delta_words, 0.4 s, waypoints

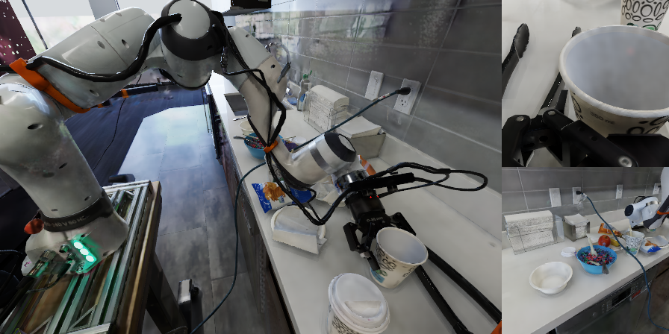R 294 439 264, 20 40 -89, -98 1 -22, 88. Camera 496, -2 55 83, 100 3 0

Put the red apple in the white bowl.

R left 12 up 11 away 53 tipaway 19 tipleft 5 open 1
